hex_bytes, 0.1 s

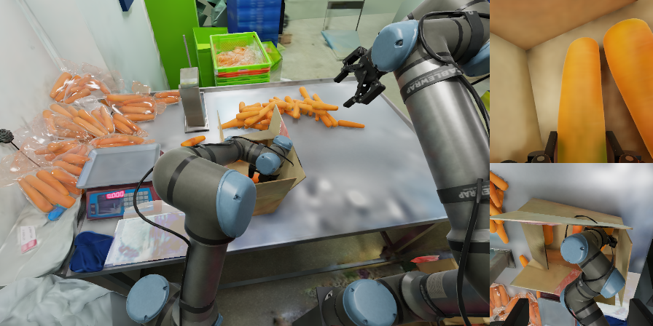R 269 375 570, -45 87 18, 12 26 -96, 88. L 43 897 535, -33 91 -26, 5 30 95, 44. Camera 935, -1 77 64, 100 1 0

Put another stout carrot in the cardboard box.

8008008008008008000098017FB803800800800536
